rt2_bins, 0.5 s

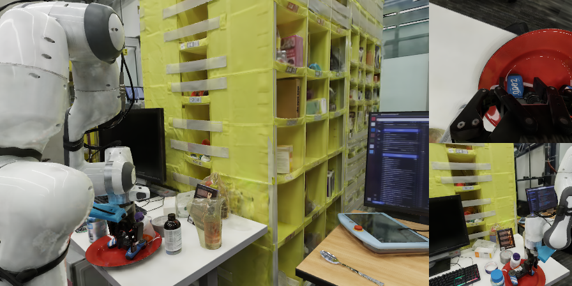R 359 203 47, 0 0 -100, -8 100 0, 56. Camera -182 -480 496, 85 51 -13, 51 -86 -4

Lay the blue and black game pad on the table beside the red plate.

0 127 129 118 128 128 128 93
